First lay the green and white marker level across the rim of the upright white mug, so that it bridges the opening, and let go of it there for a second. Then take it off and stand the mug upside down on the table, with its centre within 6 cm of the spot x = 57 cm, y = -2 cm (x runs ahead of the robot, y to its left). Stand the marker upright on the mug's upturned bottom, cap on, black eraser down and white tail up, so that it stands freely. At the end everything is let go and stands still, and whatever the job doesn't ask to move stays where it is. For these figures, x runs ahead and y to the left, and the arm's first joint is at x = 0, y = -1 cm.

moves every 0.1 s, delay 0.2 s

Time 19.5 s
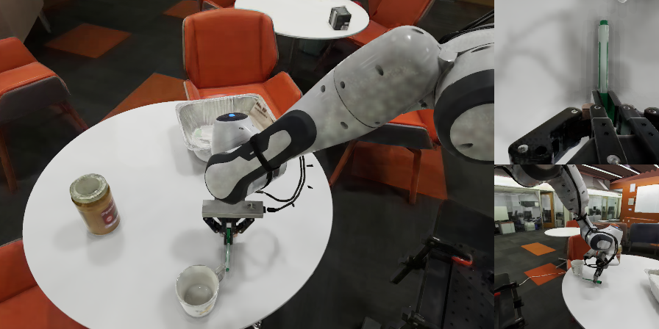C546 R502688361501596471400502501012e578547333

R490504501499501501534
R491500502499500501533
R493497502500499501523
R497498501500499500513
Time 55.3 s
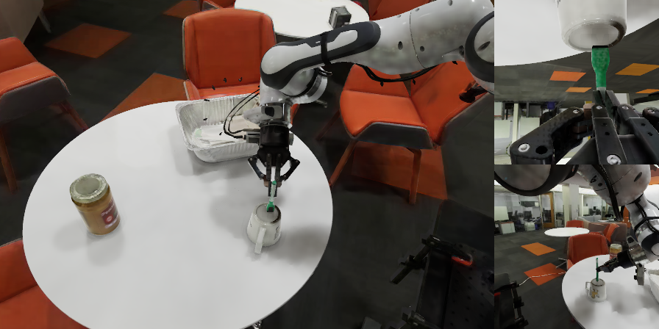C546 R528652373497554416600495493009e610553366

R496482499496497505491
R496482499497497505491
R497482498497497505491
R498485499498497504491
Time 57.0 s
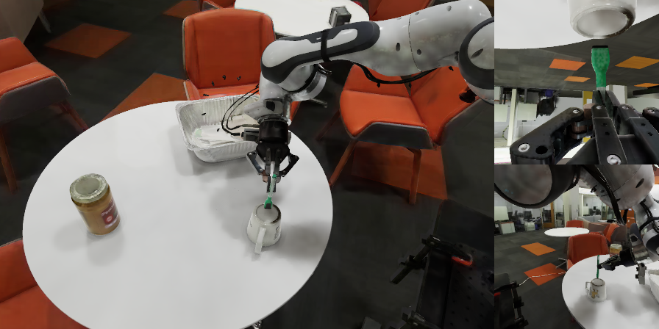C546 R527648372496550413600500496009e610556367

R501501501
R500501502
R499501502
R499501501
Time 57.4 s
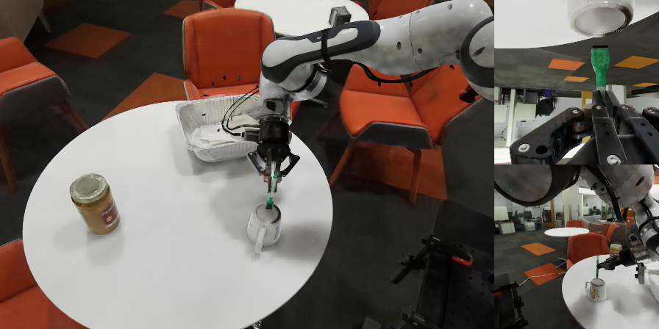C546 R527647372497550413600500496009e610555367

R498501501
R498501500
R498505501
R498508502
R498511502
R497514503
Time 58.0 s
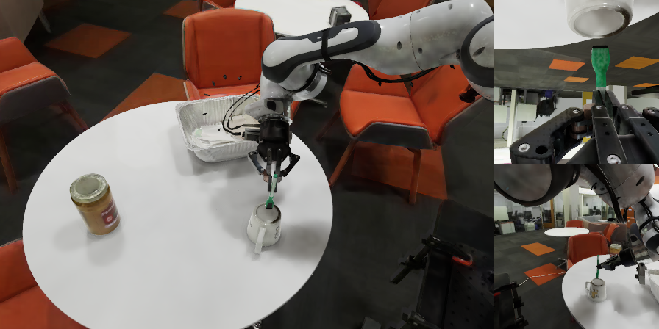C546 R528648373496550414600500496009e610555367

R496515502
R495516502
R494517502
R493517503
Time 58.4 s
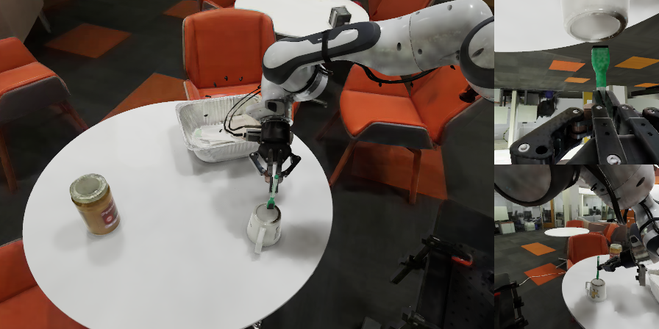C546 R528649373496550414600499495009e610556367

R493516503
R493514503
R493512503
R494510504
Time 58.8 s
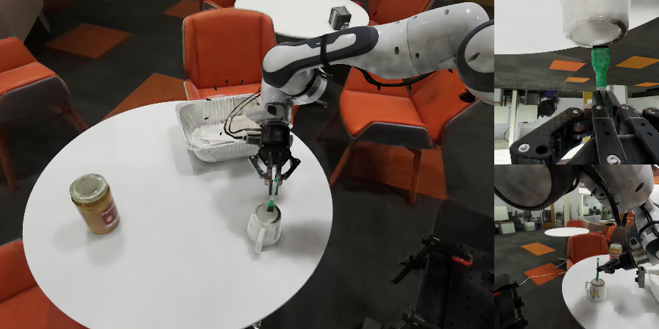C546 R528651373496550413600499495009e610557367

R494509504
R495509503
R495509503
R495508503
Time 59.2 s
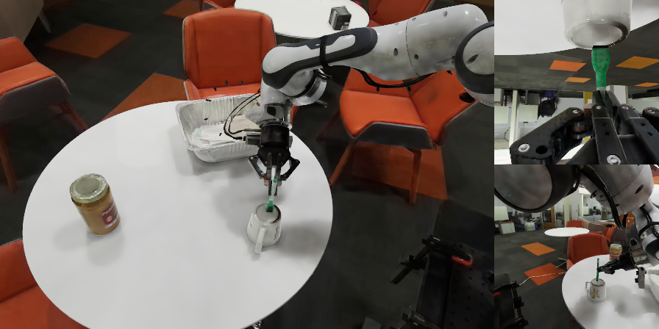C546 R528652373496550413600499495009e609559366

R497505505
R499501506
R500499507
R502499505
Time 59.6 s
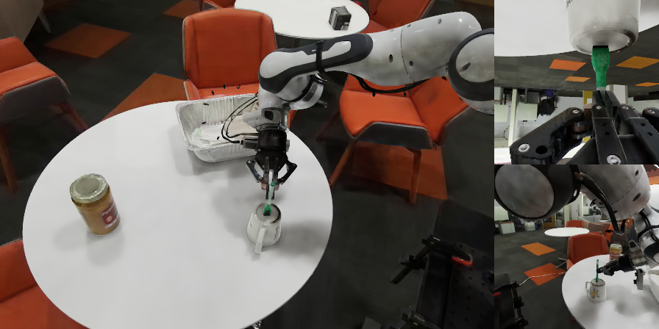C546 R526654373496550413600500495009e608561366

R503499502
R503499500
R502499499
R502499498
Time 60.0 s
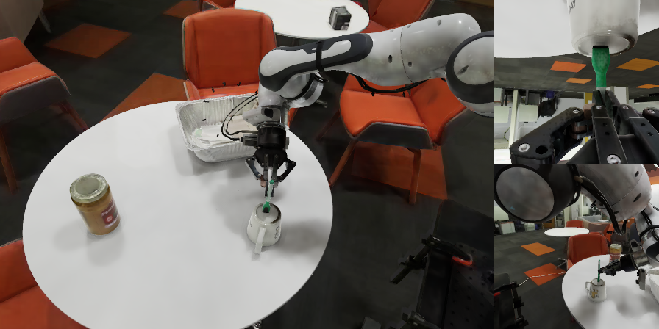C546 R526654374496550414600500495009e608562366

R501499498
hold
hold
hold
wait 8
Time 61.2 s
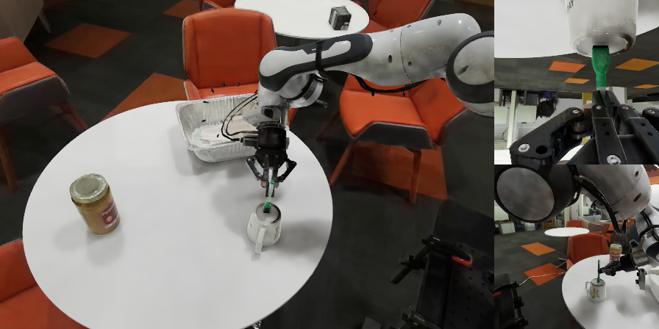C546 R526654373496550414600500496009e608562366

hold
hold
R501499501500501500540
R501499501500501500540
R501499501500501500539
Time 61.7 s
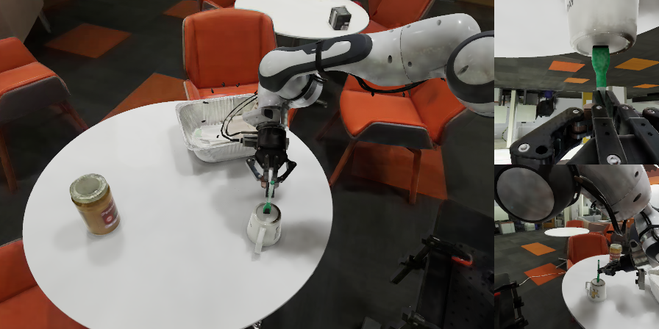C546 R527654373497550414600500496011e608562366

R500499501500500500529
R499498501500500500519
R498499501500500500509
hold
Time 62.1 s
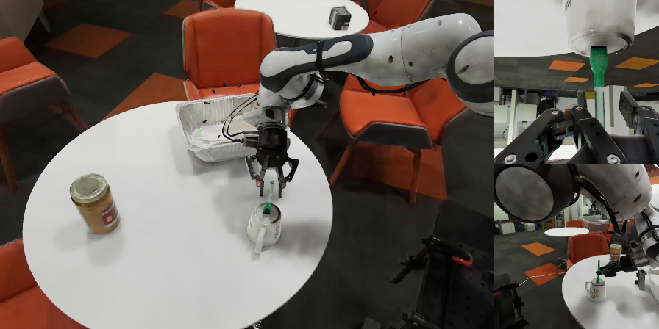C546 R527654373496550413600500496050e608561366

hold
hold
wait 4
R500494510504500499538
R500488519507500499538
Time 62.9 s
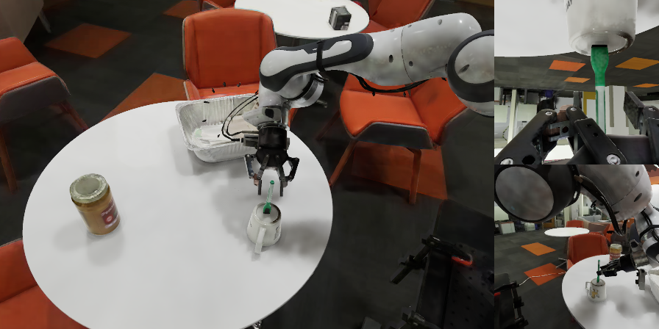C546 R527654374496550413600500496051e608561366

R501479532512500499534
R502473541515500498525
R503472542516500498515
R504475540516500498505
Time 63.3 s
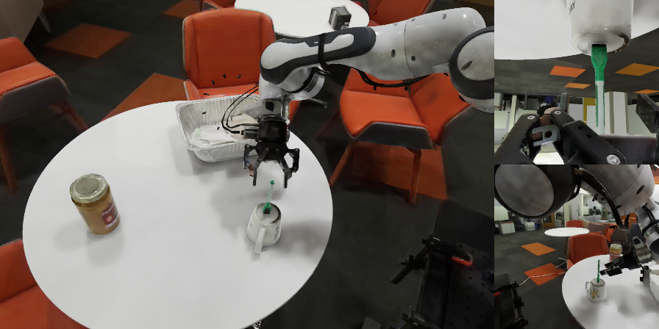C546 R526649380496556417600501496083e608558366

R504486527511500498500
R503496515507501498500
R502505506504501498500
R502509502
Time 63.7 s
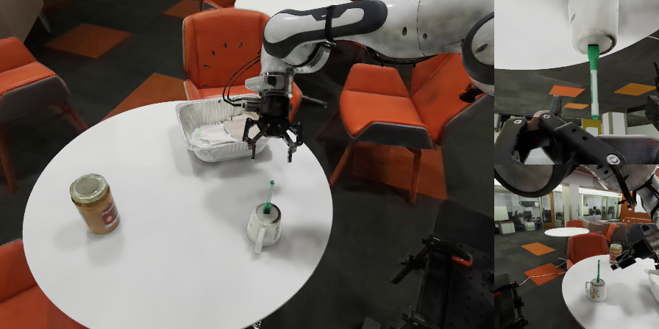C546 R527641390497565424600501496088e609552366

R501509501
R500509501
R500507500
R500504499
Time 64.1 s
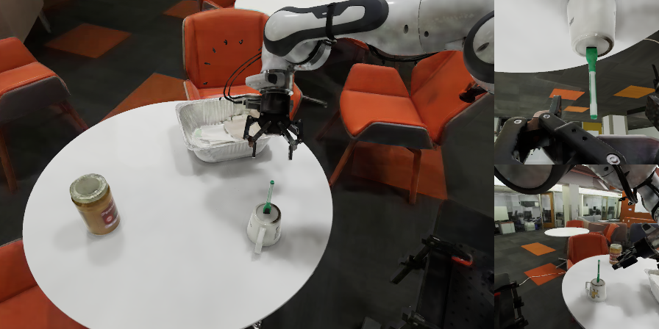C546 R527642390497566425600500496088e609552365

hold
hold
R501498500
R501498501
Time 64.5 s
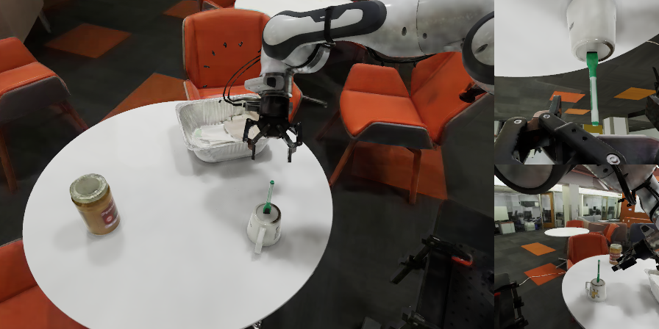C546 R527643390497567426600499495088e608552365

R501498500
R501498500
R501498500
hold
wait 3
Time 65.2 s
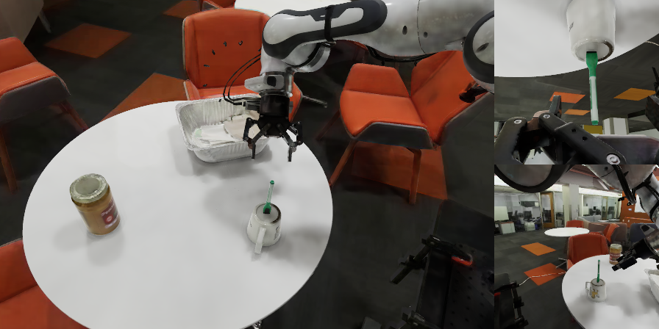C546 R527643390497567426600499496088e608551365

hold
hold
hold
hold
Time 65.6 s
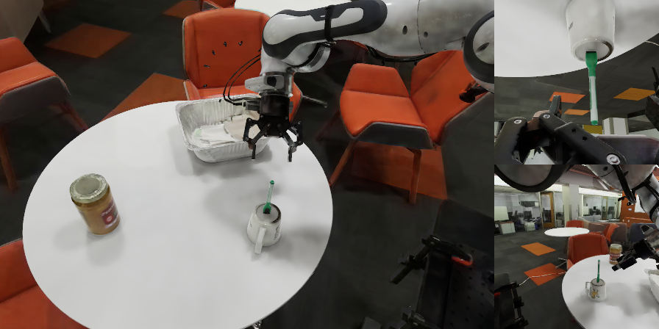C546 R527643390497567426600499496088e608551365

hold
hold
hold
hold
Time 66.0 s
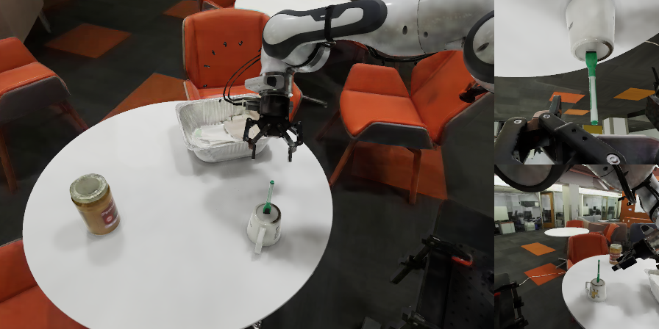C546 R527643390497567426600499496088e609551365

hold
hold
hold
hold
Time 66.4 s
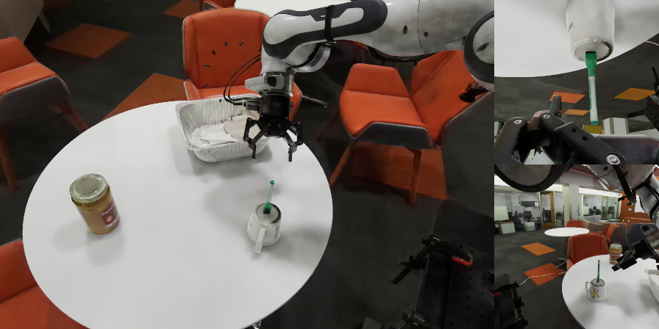C546 R527643390497567426600499496088e609551365

done
